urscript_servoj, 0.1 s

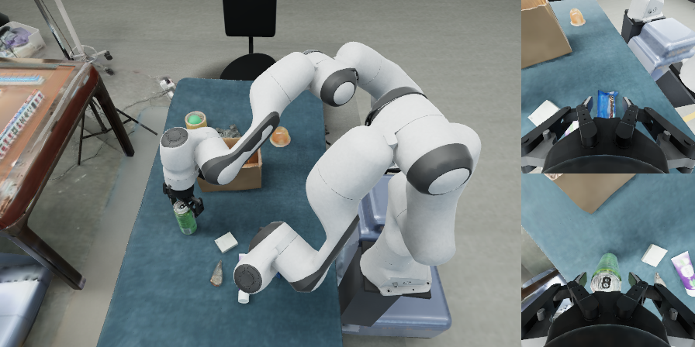R joints 26 52 11 -66 -10 123 107, 665 176 128, 9 5 -99, -90 43 -6, 85. L joints 11 7 9 -147 -39 121 111, 348 264 92, -18 -62 -77, -96 28 0, 60. Camera 344 744 1101, 7 -60 -79, -99 -12 0
servoj([0.4508, 0.9037, 0.1862, -1.1559, -0.1750, 2.1457, 1.8724]) # right
rq_move(1) # right
servoj([0.1889, 0.1215, 0.1545, -2.5670, -0.6761, 2.1127, 1.9365]) # left
rq_move(75) # left

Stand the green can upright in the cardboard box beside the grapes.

servoj([0.4437, 0.9305, 0.1984, -1.1081, -0.1595, 2.1158, 1.8514]) # right
rq_move(121) # right
rq_move(9) # left
